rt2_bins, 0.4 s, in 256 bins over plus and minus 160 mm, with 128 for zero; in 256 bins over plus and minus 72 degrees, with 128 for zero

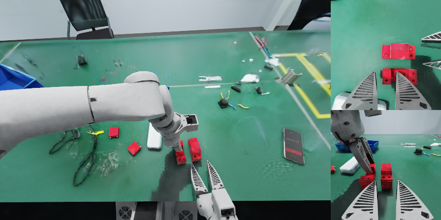R 401 -222 59, 85 14 -50, 17 -99 0, 53. L 497 -137 48, 3 -21 -98, -99 -17 0, 53. Camera 305 -114 630, 53 6 -85, 5 -100 -5

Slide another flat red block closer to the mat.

0 128 128 128 128 128 128 139 131 150 153 129 126 145 85
